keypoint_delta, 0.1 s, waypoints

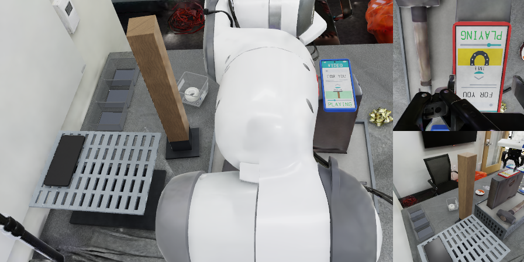R 94 681 609, 1 100 0, 14 0 99, 73. Camera 1066, -13 81 57, 99 16 0

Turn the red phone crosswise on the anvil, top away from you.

R511514497498498482496500512
